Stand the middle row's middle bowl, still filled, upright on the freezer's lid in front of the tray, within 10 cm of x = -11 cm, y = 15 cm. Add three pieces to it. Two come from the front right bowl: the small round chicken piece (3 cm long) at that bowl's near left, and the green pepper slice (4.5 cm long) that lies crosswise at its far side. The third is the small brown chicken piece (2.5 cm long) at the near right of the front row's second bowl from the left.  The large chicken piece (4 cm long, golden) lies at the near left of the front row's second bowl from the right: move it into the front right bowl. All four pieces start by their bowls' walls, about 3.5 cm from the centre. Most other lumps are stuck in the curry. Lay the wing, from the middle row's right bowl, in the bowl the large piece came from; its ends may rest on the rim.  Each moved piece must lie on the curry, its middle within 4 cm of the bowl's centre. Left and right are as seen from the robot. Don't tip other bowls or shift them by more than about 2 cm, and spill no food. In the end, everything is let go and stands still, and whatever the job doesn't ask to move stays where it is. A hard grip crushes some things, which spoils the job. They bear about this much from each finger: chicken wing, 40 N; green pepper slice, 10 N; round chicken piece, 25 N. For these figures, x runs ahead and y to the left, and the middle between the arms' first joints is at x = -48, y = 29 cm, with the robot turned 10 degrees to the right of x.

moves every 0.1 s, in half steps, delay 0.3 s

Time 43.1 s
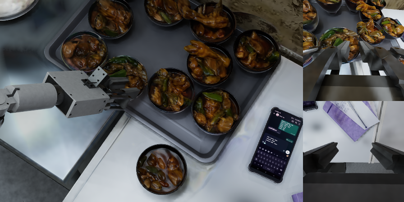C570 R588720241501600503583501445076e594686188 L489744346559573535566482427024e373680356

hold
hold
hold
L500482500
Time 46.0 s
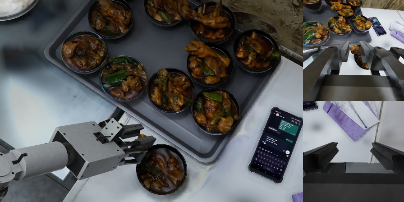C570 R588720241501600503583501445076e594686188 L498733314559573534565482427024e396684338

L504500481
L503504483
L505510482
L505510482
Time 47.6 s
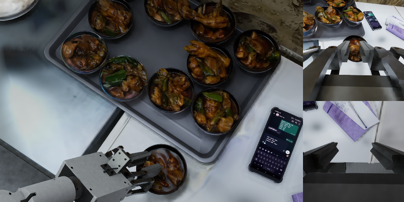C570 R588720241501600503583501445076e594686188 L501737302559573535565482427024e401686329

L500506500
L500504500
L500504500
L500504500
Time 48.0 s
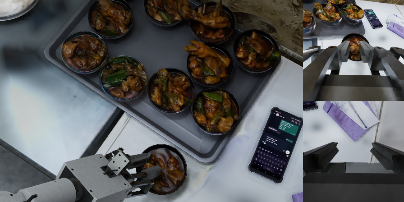C570 R588720241501600503583501445076e594686188 L501739302559573535565482427023e402686329

L500504500
L500506500
L500506500
L500504500e501492509
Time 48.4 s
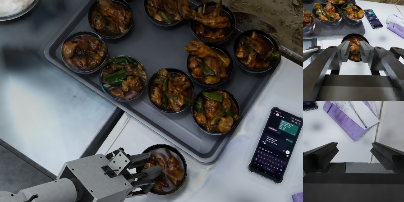C570 R588720241501600503583501445076e594686188 L501739302559573535565482427023e401686329

L500504500e502492511
L501504502
L501504502
hold
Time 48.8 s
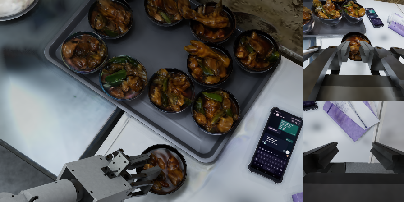C570 R588720241501600503583501445076e594686188 L500741302559573535566482427023e401686329

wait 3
L500502500
L500504500
L500504500
L500506500
L499506498
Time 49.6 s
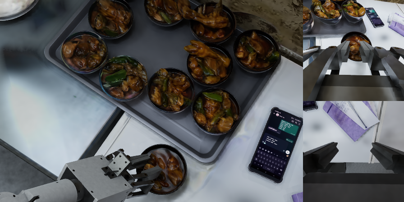C570 R588720241501600503583501445076e594686188 L501741302559573535565482427023e402685330

L499506498
L500504500
L500504500
L500506500
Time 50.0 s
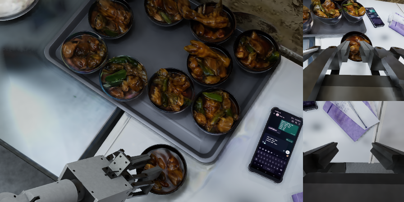C570 R588720241501600503583501445076e594686188 L501742302559573535565482427023e401685329

L500506500e500494507
L500504500e503492508
L500504500
L502504499
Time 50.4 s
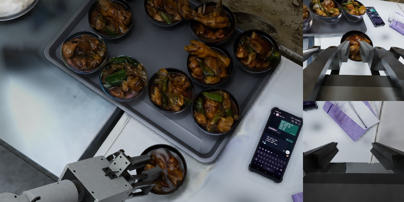C570 R588720241501600503583501445076e594686188 L500744302559573535566482427023e401686330

L500506500
L500506500
L499504498
L499504498
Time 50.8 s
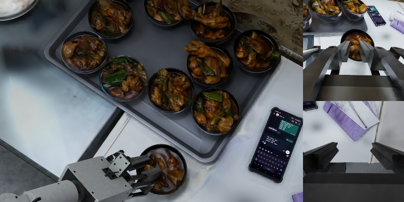C570 R588720241501600503583501445076e594686188 L501745302559573535565482427023e401685330

L500504500
L500506500
L500506500
L500500500
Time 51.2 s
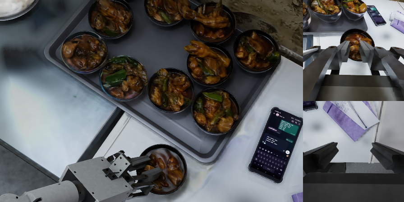C570 R588720241501600503583501445076e594686188 L501745302559573535565482427023e401685330

L500500500
hold
hold
L500500500500500500509
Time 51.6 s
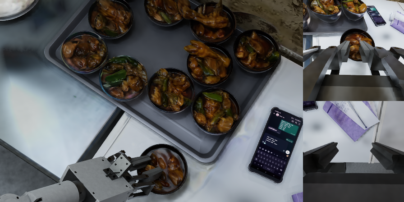C570 R588720241501600503583501445076e594686188 L501745302560572535565482427023e401685330

L500500500500500500509
L500500500500500500507
hold
hold
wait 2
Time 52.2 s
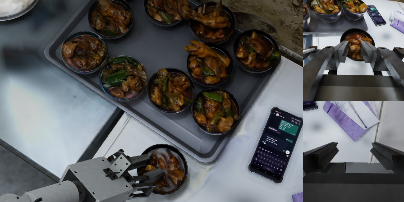C570 R588720241501600503583501445076e594686188 L501745302560572535565482427030e401685330

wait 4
L497472495
L494444492
L498428501500500500540
L503420508500500500540
L511450512503506501533
L518482517504512499514
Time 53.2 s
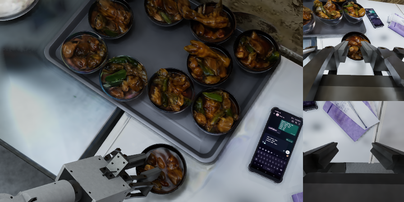C570 R588720241501600503583501445076e594686188 L500737302559573535566482427041e403683331

L519492521504514499505
L514494517504510499500
L516496516504514499500
L519498518507522500500
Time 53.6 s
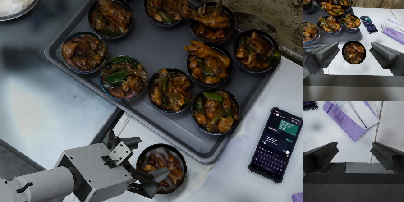C570 R588720241501600503583501445076e594686188 L503729305562572532560483422072e404678336

L519498521509522499500
L511498512504512499500
L512498514502508499500
L517498518504512499500
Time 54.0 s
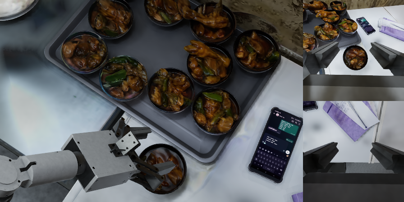C570 R588720241501600503583501445076e594686188 L507729309566570527549487414072e401675342

L517498522506512501500
L519498521504512499500
L518498519504514499500
L518500519504514499500
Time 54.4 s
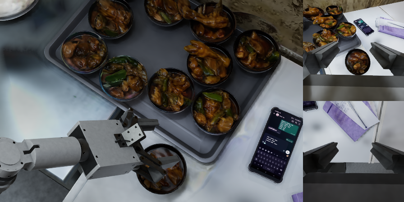C570 R588720241501600503583501445076e594686188 L510728312568569523541490409072e399672347

L519498521504514499500
L519498521504514499500
L519496521504512499500e490490514
L516498516504512499500
